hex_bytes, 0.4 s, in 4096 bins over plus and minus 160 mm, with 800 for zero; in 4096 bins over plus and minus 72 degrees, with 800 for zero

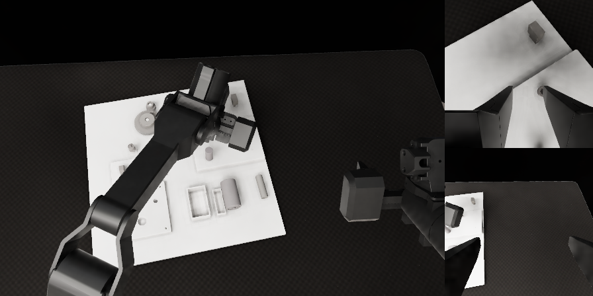R 241 490 204, -4 64 76, 100 0 5, 86. L -12 719 403, 18 84 51, 93 2 -36, 30. Camera 778, 1 90 43, 100 -1 0

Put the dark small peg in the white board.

8008008008008008000008178A881B7C57DD847A66
